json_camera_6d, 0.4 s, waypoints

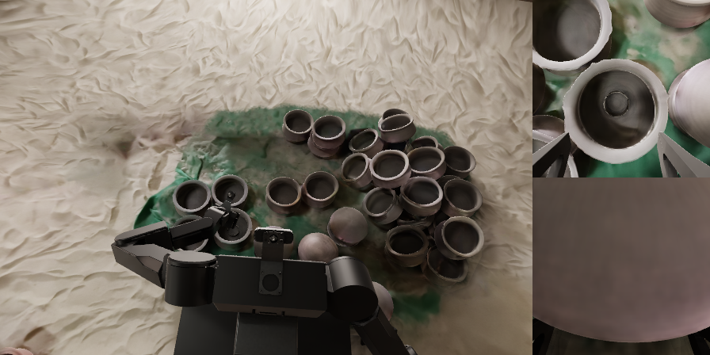R 453 626 1349, -11 -43 90, 99 -9 8, 100. L -160 162 1353, 17 9 98, 90 38 -20, 67. Camera 1498, 2 -52 -86
{"right": {"position": [0.453, 0.626, 1.349], "rotation": [-0.040, -0.898, -0.438, 0.993, -0.086, 0.084], "gripper": 0.100}, "left": {"position": [-0.160, 0.162, 1.353], "rotation": [0.393, -0.920, 0.016, 0.903, 0.382, -0.196], "gripper": 0.067}}

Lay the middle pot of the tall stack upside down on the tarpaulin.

{"right": {"position": [0.452, 0.597, 1.348], "rotation": [-0.034, -0.874, -0.484, 0.993, -0.083, 0.080], "gripper": 0.100}, "left": {"position": [-0.160, 0.162, 1.353], "rotation": [0.392, -0.920, 0.017, 0.903, 0.382, -0.196], "gripper": 0.068}}
